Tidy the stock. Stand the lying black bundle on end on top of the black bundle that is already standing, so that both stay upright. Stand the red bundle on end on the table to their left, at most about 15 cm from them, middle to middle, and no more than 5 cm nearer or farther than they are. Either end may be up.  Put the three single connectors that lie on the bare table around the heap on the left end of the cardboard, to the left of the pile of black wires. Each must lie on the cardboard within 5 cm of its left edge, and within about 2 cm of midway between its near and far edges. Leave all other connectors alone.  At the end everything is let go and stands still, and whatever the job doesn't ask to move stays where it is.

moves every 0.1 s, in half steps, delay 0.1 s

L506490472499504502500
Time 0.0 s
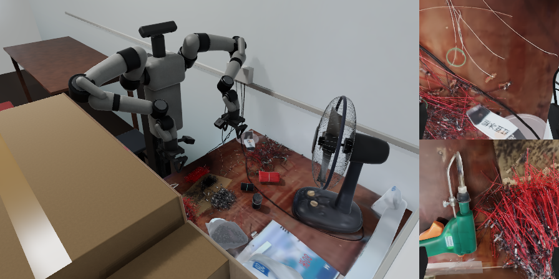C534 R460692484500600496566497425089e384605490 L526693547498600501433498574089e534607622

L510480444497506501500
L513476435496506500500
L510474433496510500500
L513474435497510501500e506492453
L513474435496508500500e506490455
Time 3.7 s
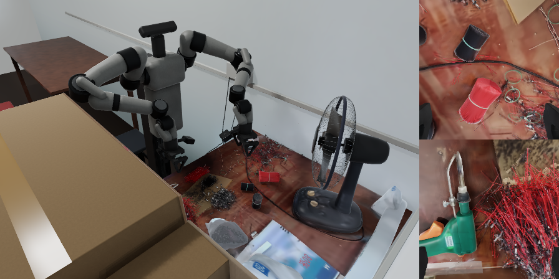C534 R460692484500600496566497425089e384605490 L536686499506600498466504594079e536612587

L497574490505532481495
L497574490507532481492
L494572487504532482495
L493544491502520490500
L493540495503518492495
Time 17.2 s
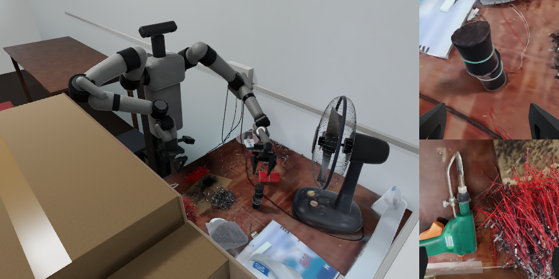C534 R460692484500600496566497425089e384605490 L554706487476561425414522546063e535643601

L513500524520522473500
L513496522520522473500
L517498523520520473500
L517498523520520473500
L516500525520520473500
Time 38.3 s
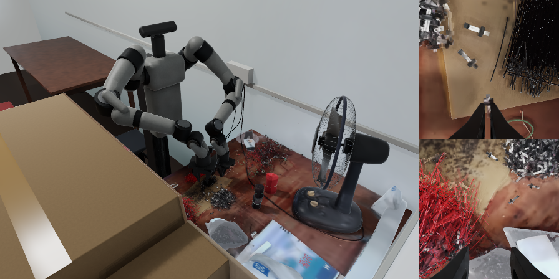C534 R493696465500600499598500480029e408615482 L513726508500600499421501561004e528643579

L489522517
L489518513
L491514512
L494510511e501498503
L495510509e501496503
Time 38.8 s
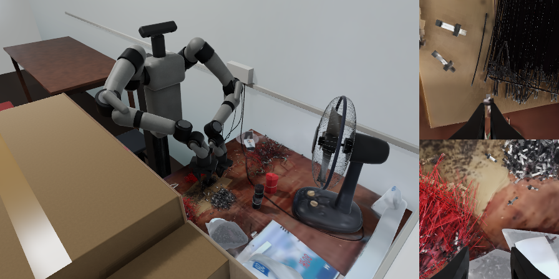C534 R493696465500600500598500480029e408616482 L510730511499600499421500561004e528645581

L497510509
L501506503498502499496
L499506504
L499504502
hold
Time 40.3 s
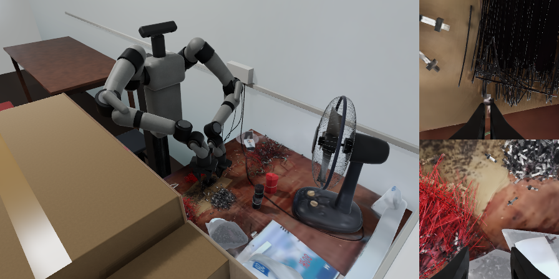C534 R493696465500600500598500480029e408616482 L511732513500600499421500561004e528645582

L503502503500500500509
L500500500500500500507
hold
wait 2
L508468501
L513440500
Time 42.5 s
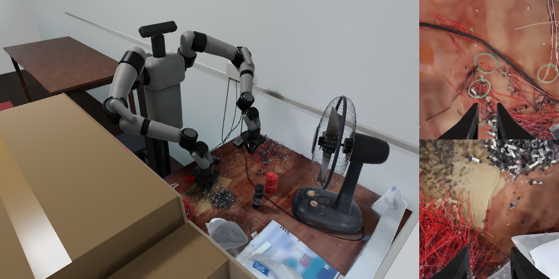C534 R495709463498600500587502451030e415625483 L550698517498600499440499580013e537611596

R514538490499526497500 L570454507501510498500
R515546488499532497500 L545470504
R517554487499536497500 L521484501
R516556491498534499496 L503496499
R515548495500530500500
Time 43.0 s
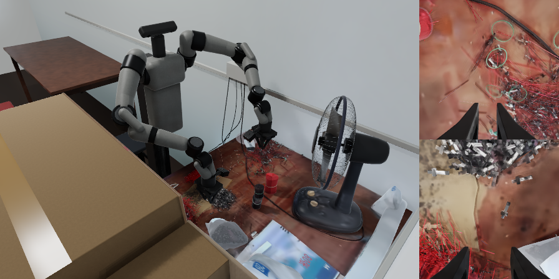C534 R498720459499600500571501429028e421633485 L559693518499600499442500582013e537607598

R515536495498524499500
R510520495499514497500
R507516494498512499500
R505518491498514499500
R507518492498512499500
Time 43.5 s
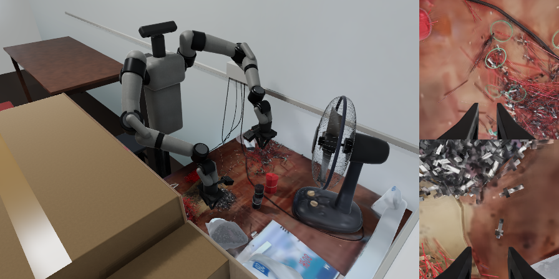C534 R500726458499600501559501419026e426639487 L559693518499600500443499582013e537607598

R506516496498510499500
R505512493496510499500
R505510493496508499500
R504510495498508499500
R502510494498508499500
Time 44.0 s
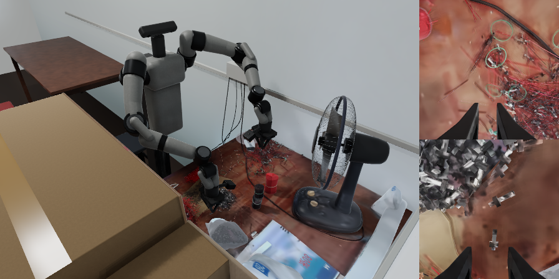C534 R501730458499600501554501416026e428642488 L559692518499600500443500582013e537607598

R503510492496506500500
R500506494
R501502496
R501498496
R502498494
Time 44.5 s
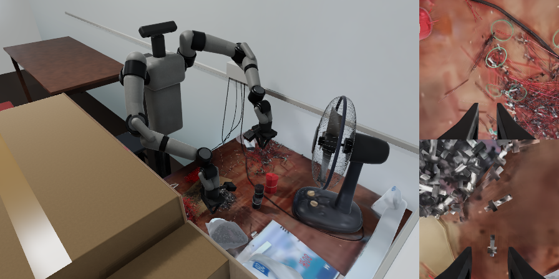C534 R501731458499600500552501414026e429643489 L559692518499600500443500582013e537607598

R502500494
R501498496
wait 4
R499504497
R496510499
R496514500
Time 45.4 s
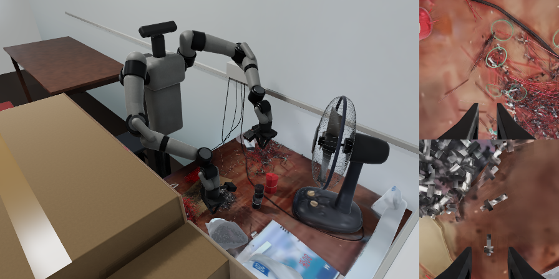C534 R501731457499600499551499414026e429643489 L559692518499600500443500582013e537607598

R494512500
R497510501
R500510500
R500512500
R499512502
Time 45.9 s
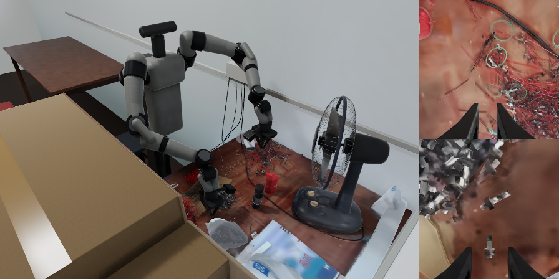C534 R500734457499600499551499414026e429644489 L559692518499600500443500582013e537607598

R503508503
R500500500
hold
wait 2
R500500500500500500474
R499500502500500500474
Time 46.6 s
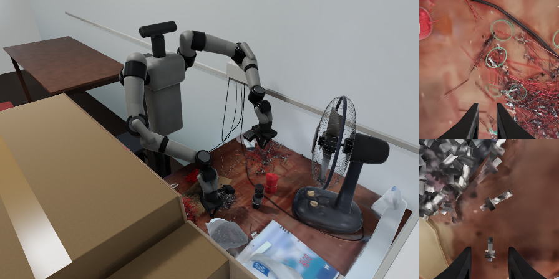C534 R500734456499600499551500414012e429644489 L559692518499600500443500582013e537607598

R500500500500500500488
hold
R502460507500496500500
R503418514500490500500
R507426534500488500496
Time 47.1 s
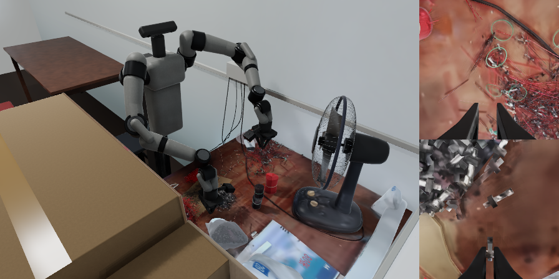C534 R500727458500600499554499416005e427643489 L559692518499600500443500582013e537607598

R509460552499488502496
R500496570503488503496
R502504575503488503495
R505498568499488502495
R507500569499488502495
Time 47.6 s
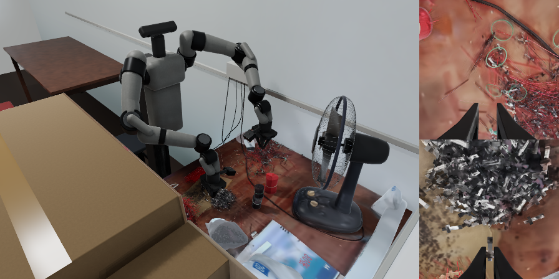C534 R502723473499600499562500422005e425639487 L559692518499600500443500582013e537607598

R511496568500488500495
R513496569498488499495
R513496569498486499495
R515496569500486500495
R515496569498488499495
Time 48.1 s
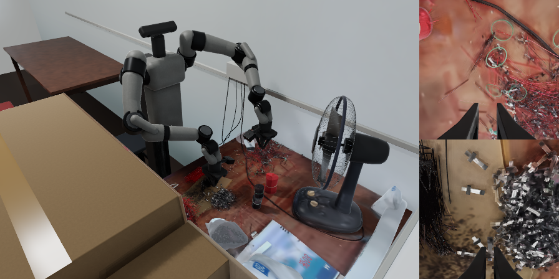C534 R505723491499600500570501428005e427640488 L559692518499600500443500582013e537607598

R513496569498488499495
R514498573501486498495
R514500567501488498495
R511500562498488499495
R508500543498492499495
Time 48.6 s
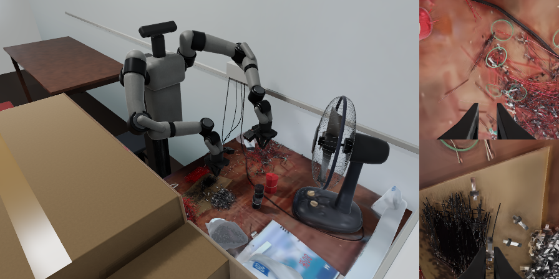C534 R508723507500600500577500436005e431642491 L559692518499600500443500582013e537607598

R504514525
R503526510500496500495
R497532509
R498526510
R500520511498496499495
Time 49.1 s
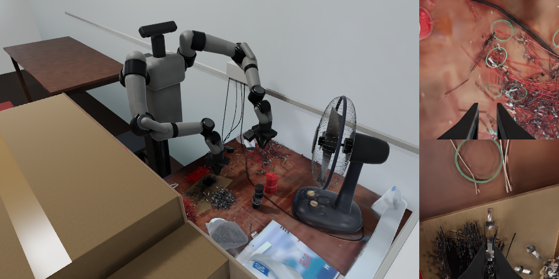C534 R508727511500600500578500438005e433645493 L559692518499600500443500582013e537607598

R502518507
R500518506
R500516506
R500514506500496500495
R500514506
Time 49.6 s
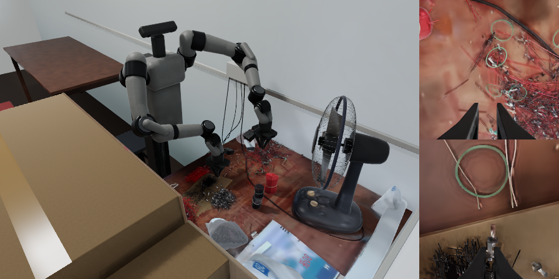C534 R509730512501600500579499439005e434647494 L559692518499600500443500582013e537607598

R499512504
R498508506
R499502504
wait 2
R493502502
R487502501
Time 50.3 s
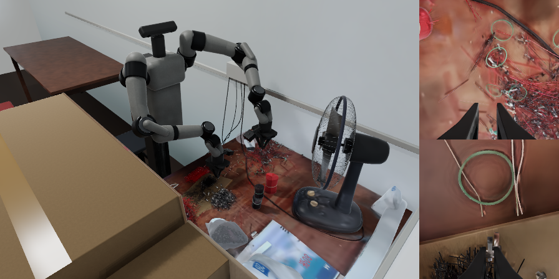C534 R508732513500600500580499439005e434648494 L559692518499600500443500582013e537607598

R490502498499500502514
R492502499499500502509
R496500500500500500507
hold
hold
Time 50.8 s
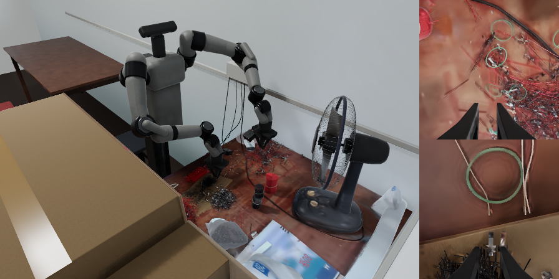C534 R507732513501600499580499440014e433646493 L559692518499600500443500582013e537607598

hold
R500462487
R501424475499498502500
R506436443499498502504
R505474423498496499500
R496500418
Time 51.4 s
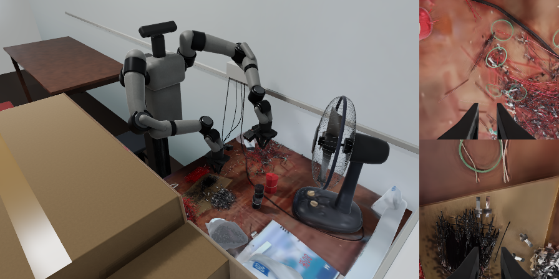C534 R509722505502600498582498443017e431640490 L559692518499600500443500582013e537607598

R493502421500498504505
R505496423501496503505
R508494420
R504496420500498500505
R501498422
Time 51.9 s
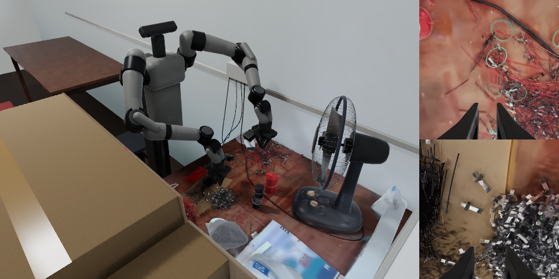C534 R509723487500600499584499446024e429637488 L559692518499600500443500582013e537607598

R501498422501498503500
R504496420501496503500
R505494423
R508494437500496500500
R508494456
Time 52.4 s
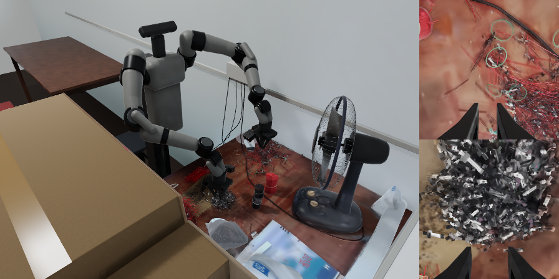C534 R509724468499600499586500448026e429635487 L559692518499600500443500582013e537607598

R506508472500498500506
R505518481500498500506
R506520485
R502522490
R505516491
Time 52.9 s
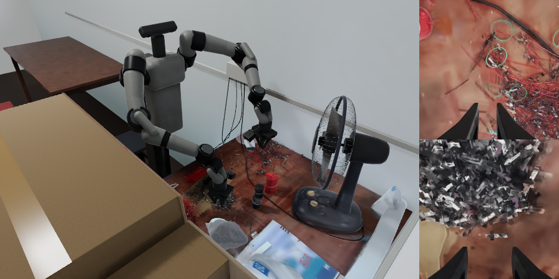C534 R509728463498600499586501450031e432637488 L559692518499600500443500582013e537607598

R507510492
R507508494501498498500
R505508493
R503508491
R503510491
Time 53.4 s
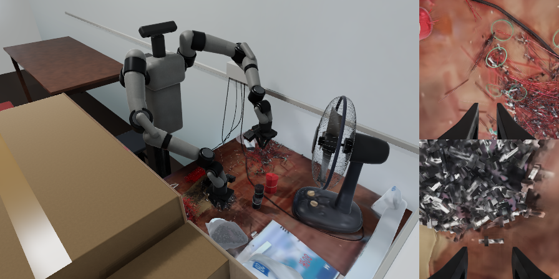C534 R509730461498600499587501450031e434638489 L559692518499600500443500582013e537607598

R504504495
R504500500
R506498500
R504498500
R504498500
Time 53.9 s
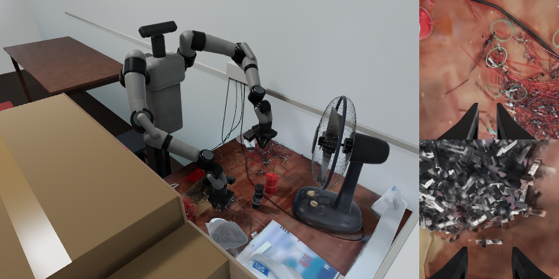C534 R509731461499600499587501450031e434639489 L559692518499600500443500582013e537607598

hold
hold
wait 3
R498504499
R497510501
R495512502
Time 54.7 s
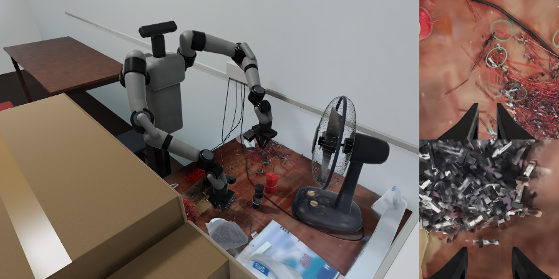C534 R509732460499600499587500450031e434639489 L559692518499600500443500582013e537607598

R497508503
R497508501
R497510501
R497512501
R499510502
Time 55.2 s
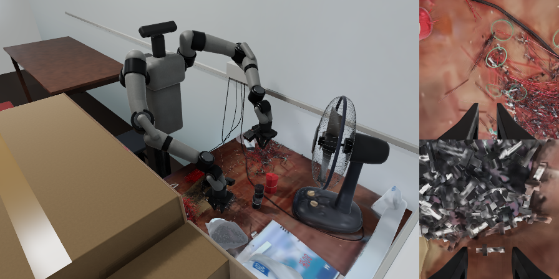C534 R509734461499600500587501450031e434640490 L559692518499600500443500582013e537607598

R500500500
R500500500
hold
hold
R500500500500500500469
R500500500500500500469
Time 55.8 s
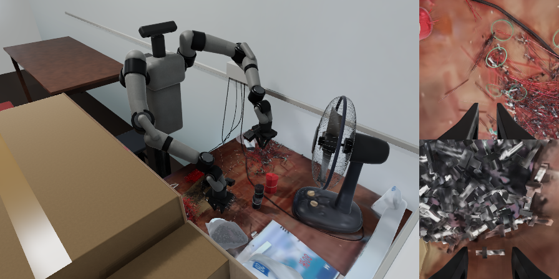C534 R509734460499600499587500450018e434640490 L559692518499600500443500582013e537607598

R497500501500500500483
R499500502500500500483
R500462504500486500483
R499422508500470500490
R501426520499462502490
R502452529497464501490
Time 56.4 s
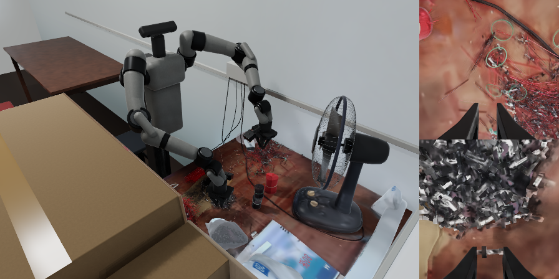C534 R511723462501600499594498465018e431636488 L559692518499600500443500582013e537607598

R495488554499462502490
R493500566501462503490
R496498556499464502490
R500494553497462501490
R503494556497460501490
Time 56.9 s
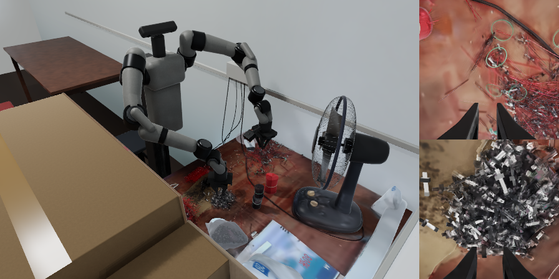C534 R510723477500600500600500497018e429632486 L559692518499600500443500582013e537607598

R502496558500462500490
R505496557500462500490
R508494560498462499490
R507494562499462497490
R507494562501460498490
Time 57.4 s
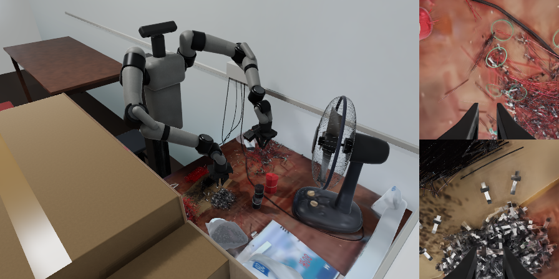C534 R510723492500600500596500530018e430631487 L559692518499600500443500582013e537607598

R506496560500460500490
R507496562498462499490
R506498564498462499490
R505502557500464500490
R504500536500476500490
